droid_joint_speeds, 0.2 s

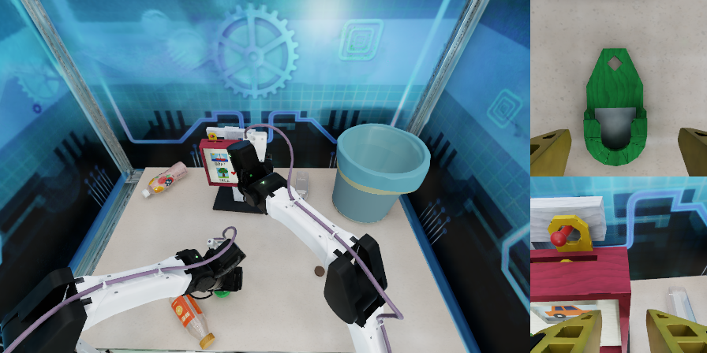R joints 38 121 115 -20 39 17, 528 -21 296, 93 -5 -35, -6 -100 -1, 29. L joints -48 96 57 -35 -14 -47, 258 82 56, 36 -2 -93, 1 -100 3, 74. Camera -42 -63 807, 69 3 -72, 2 -100 -1

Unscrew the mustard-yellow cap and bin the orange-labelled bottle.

[0.00, 0.01, 0.01, 0.00, 0.00, 0.00, 0.68, 0.00, 0.00, 0.00, 0.00, 0.00, -0.05, 0.20]
